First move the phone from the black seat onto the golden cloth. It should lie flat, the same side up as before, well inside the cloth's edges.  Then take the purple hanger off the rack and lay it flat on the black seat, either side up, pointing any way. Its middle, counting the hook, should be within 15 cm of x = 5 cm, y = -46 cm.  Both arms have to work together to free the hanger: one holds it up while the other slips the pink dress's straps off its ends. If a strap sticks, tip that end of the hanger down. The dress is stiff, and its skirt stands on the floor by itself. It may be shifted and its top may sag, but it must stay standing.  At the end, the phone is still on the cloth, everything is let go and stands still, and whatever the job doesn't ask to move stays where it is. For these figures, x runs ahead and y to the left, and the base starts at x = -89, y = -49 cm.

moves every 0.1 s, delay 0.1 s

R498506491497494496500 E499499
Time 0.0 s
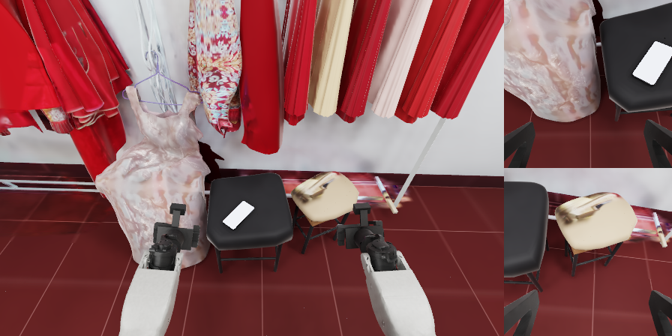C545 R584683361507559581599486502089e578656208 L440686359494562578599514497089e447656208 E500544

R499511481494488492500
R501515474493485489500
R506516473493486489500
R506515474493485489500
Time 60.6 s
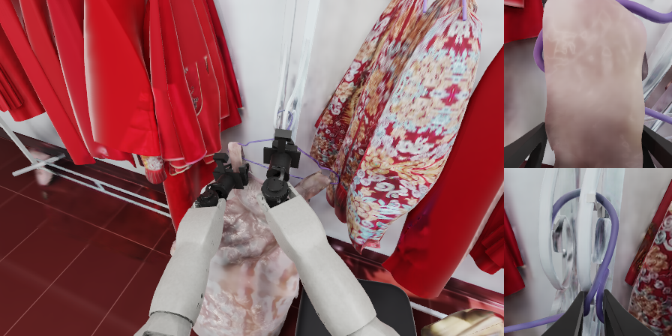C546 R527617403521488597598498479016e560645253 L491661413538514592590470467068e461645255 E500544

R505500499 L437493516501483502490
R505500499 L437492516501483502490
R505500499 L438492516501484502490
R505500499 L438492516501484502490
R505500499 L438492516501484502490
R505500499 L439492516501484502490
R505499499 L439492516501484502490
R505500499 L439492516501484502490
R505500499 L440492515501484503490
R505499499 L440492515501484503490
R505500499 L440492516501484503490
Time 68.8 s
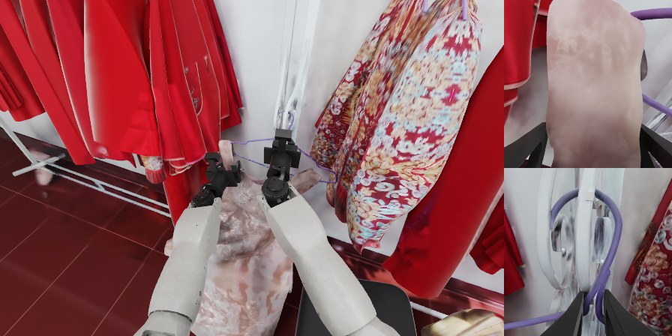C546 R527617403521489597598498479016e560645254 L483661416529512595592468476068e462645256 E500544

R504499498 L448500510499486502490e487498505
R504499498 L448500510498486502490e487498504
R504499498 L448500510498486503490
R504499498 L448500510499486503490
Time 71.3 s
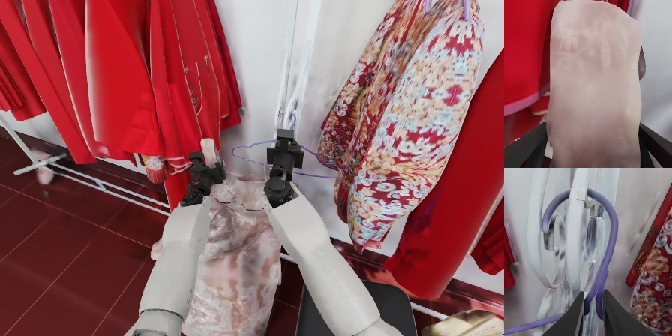C546 R530617403523489597597494476015e561645253 L466662419514514598594468492067e458644257 E500544

R498500500
R498500500
hold
L504498495501505503490
L509497490501510505490
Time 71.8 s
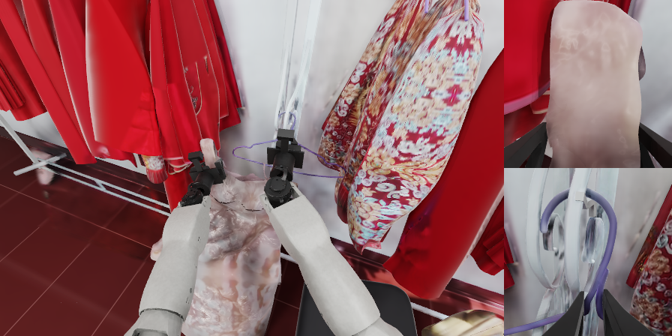C546 R530617403523489597597494476015e561645253 L466662419513514598594468492067e458644256 E500544

L512497486502514506490
L514496484502517506490
R501496498494502504490 L516498484501516506521
R501491496487504508490 L516498485501516506521
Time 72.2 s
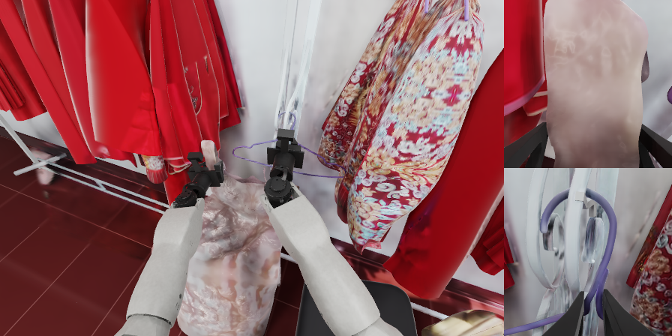C546 R530617403523490597597494476015e560645253 L467660415526514596594475478069e452645254 E500544

R501487495485505510490 L512500489500510503516
R501483495488505510490 L506504492499504502500
R502483496490503509490 L505505492
R502481497491503509490 L505504491
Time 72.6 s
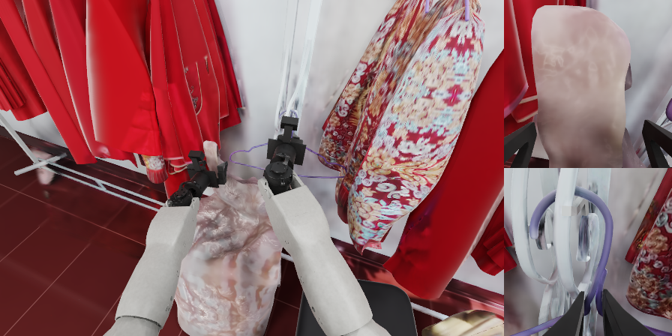C546 R531616401527514595596499473015e552644254 L469657413534513593593480469087e447645253 E500544

R505480497496504511490 L501505479499503500500
R507481496501504513490 L497504469499503500500
R506483493504503512490e494500497 L492507460498503501500
R506484490505503511490e499502495 L489513458497502502500
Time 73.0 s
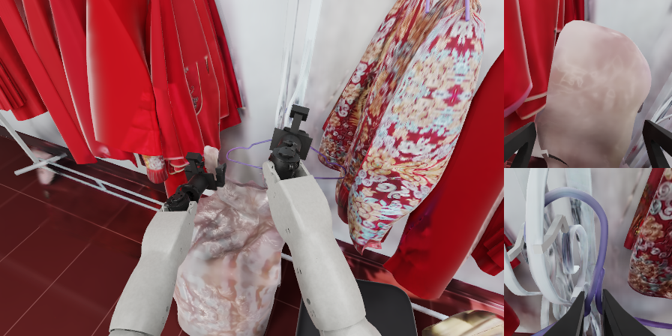C546 R534612401527524593594512469014e546643255 L468655407534512593593481469087e445647247 E500544

R505487492505503506490 L493512469497502501500
R501485491505500502490 L494514471497502502500
R496485490503497499490 L492516468496501504500
R495485488503496498490 L489514464496501505500
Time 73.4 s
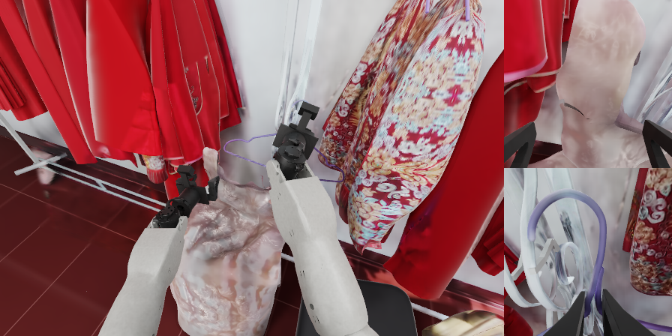C546 R535606397528521594592521468014e546643253 L463658395533516593594482470087e440650235 E500544

R494487487502496498490 L486520461495501505500
R491488486502494498490 L487522460495501505500
R488485485502493498490e514505495 L488522461495501505500
R486485484501491499490 L489519462495502505500
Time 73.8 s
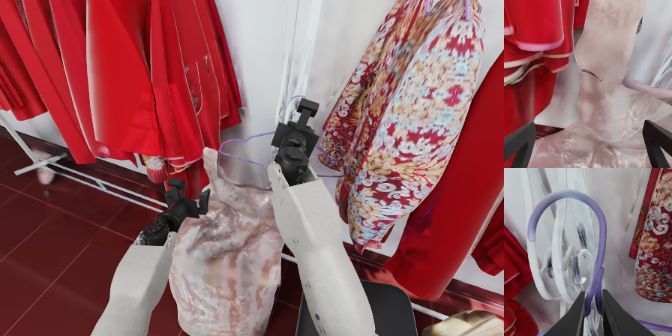C546 R531600392522517596595519475014e549645251 L456662383530522593595487472087e434651224 E500544

R485485483500488499490 L488518462495502505500
R483484483501487499490 L487518462495501505500
R485490479501488499490 L487519461495501505500e491498465
R485495475501488499490e528507490 L489519461495501505500
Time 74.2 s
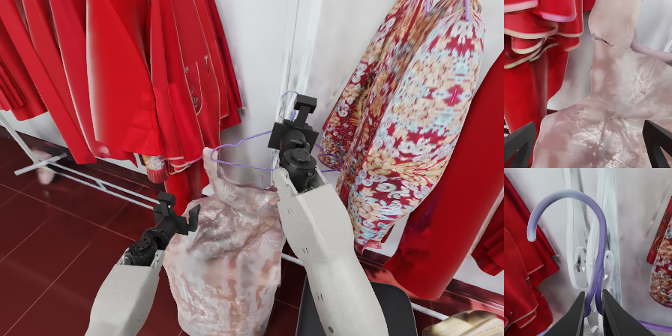C546 R525593386507515599598517490014e555647249 L448666371527528592596492474087e429650212 E500544

R485498472501488499490e531507489 L490519461495501504500
R489504470501490499490 L491519461495501504500
R491508467502491500490 L490519461495501505500
R490513464502491500490 L488519462495501505500
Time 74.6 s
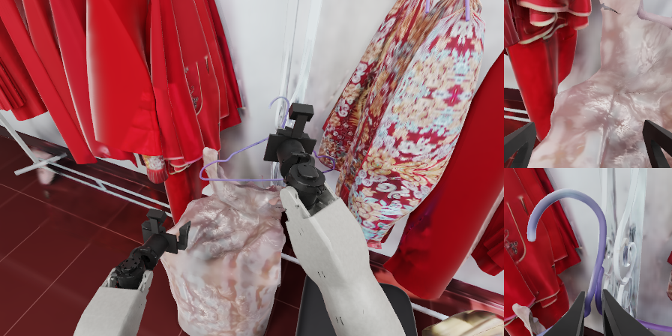C546 R519592374492513599598516506014e564649243 L442671358523533591597497476087e426649200 E500544

R492520465500492499490 L495514474496502503500
R495524467497493499490 L502510487497502501500
R496525469497494499490 L506506494498502499500
R495527471496495498490e524503475 L507502497
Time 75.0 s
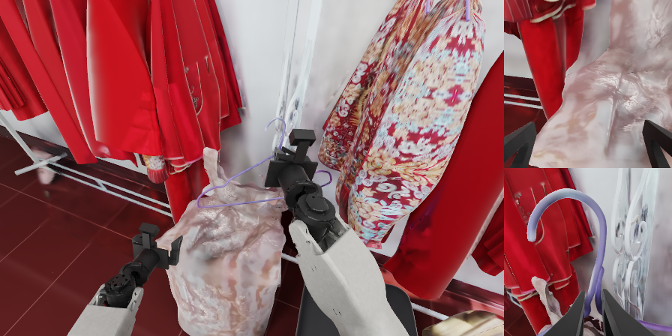C546 R516599361482513597598516516014e572652232 L437675350521538590597500478087e423647192 E500544

R497530473494495498490e524502477 L507502497
R500532475493496498490 L508503497
R500521483496497498490 L505503497
R499522483496497498490 L504502498
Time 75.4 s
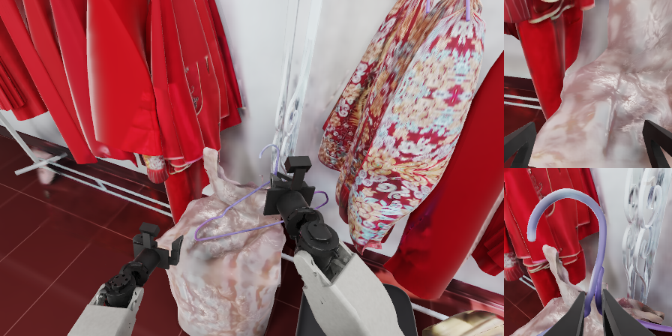C546 R514610351476521595597514521014e580653222 L438675350521538590597500477087e423647192 E500544

R498527480495496498490 L501502499
R499529476494496498490
R498524482495497499490e519498486
R500525483495497499490e522497487
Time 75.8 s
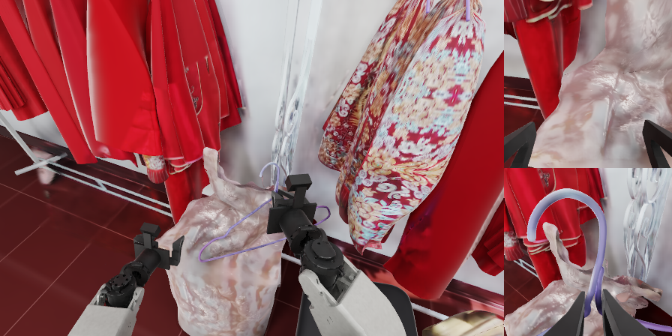C546 R514619344474527593596513524014e585653215 L439675350522538590597500476087e423647192 E500544

R505526482495496498490
R507530479494496497490
R504523484496497498490
R506523486495499498490
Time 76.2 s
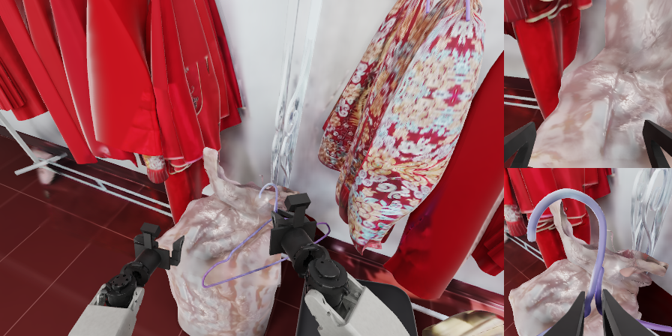C546 R515629337470534589595512527014e592652210 L439675350522538590597500476087e423647192 E500544

R510526485494500497490
R511531482493499496490e520494485
R508524487494500498490e519494492
R512523490495500497490
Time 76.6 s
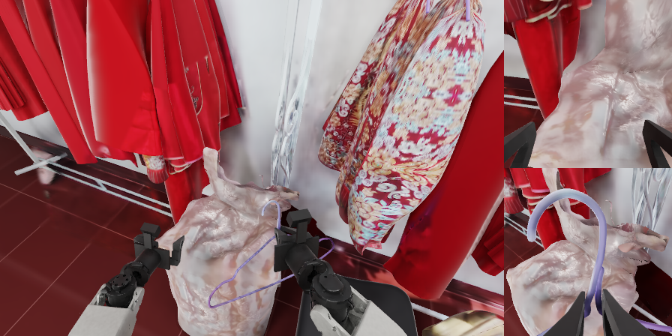C546 R518638331471542586596510528014e597650204 L439675350522538590597500476087e423647192 E500544

R516525490495500497490
R518531486493499496490
R512526487494499497490
R513524489494500497490
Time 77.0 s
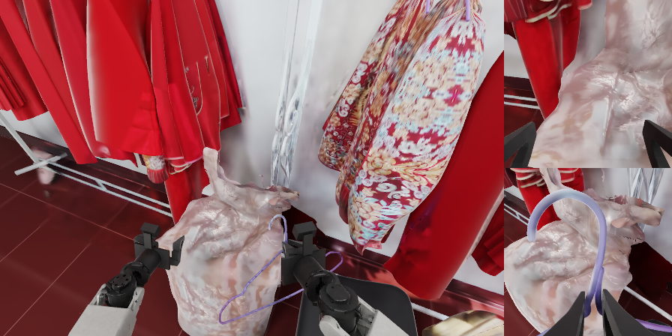C546 R523647327472549583596508527014e604648200 L439675350522538590597500476087e423647192 E500544

R514527487493500497490
R518531486493500497490e524489493
R513524489495500498490e523490498
R517525490495500496490
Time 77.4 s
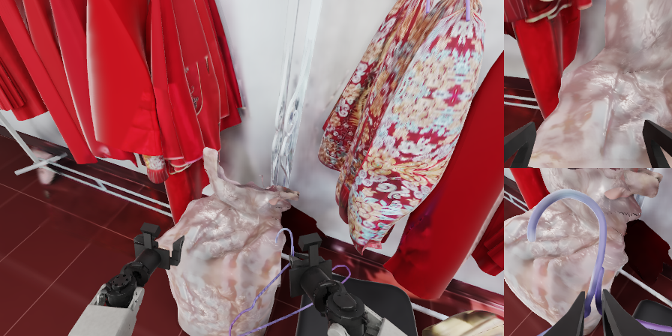C546 R529657323474556578596507527014e609645197 L439675350522538590597500476087e423647192 E500544

R517527489494500496490
R517532485492499496490
R512526487494499497490
R515524490495500497490
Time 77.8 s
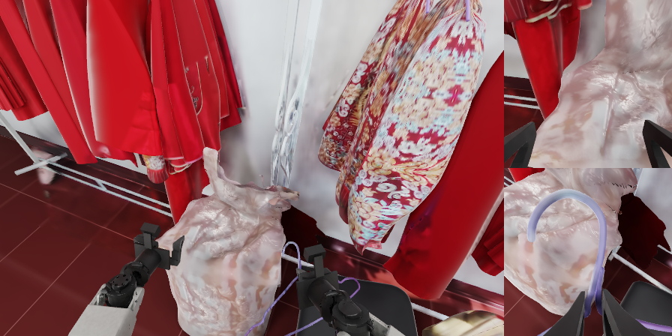C546 R534667318477564574596504527014e615642195 L439675350522538590597500476087e423647192 E500544

R517525490494500497490e519489500
R521531487492500497490e523487501
R519522493495500496490
R517520494495501497490
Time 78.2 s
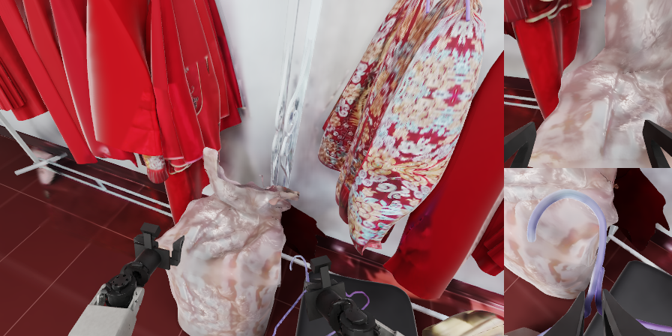C546 R541677314480570568596502527014e621639194 L439675350522538590597500476087e423647192 E500544

R519523492494502498490
R523530489492502498490e515490499
R518524491494501498490e515491503
R521520496495502498490
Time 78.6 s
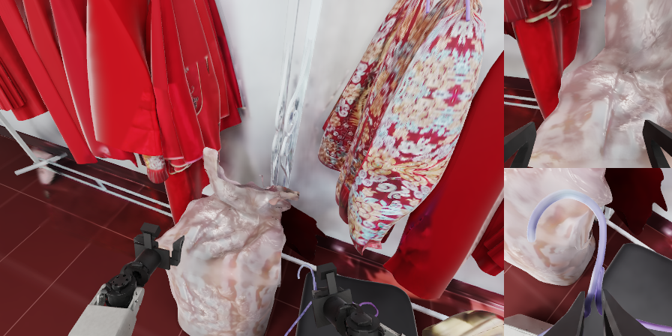C546 R548686311483576562597501525014e625636193 L439675350522538590597500476087e423647192 E500544

R523520497494502498490
R525527494492503498490
R519520495494502499490
R519520494494502499490e515490507
